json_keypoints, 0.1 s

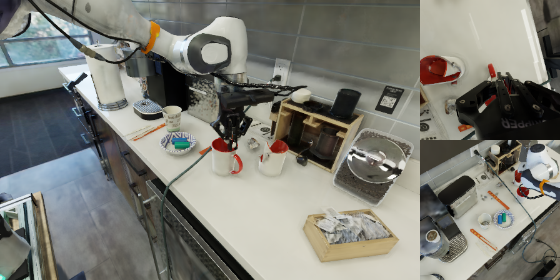R 643 -207 143, -5 -20 -98, -95 31 -1, 13. Camera 242 -586 515, 53 65 -54, 78 -63 1
{"arm": {"points": [649.9, -183.0, 260.4, 659.1, -212.1, 143.2, 627.5, -201.8, 142.8]}}

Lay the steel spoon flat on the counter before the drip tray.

{"arm": {"points": [645.1, -190.1, 306.4, 646.7, -216.7, 188.9, 627.2, -210.4, 189.0]}}
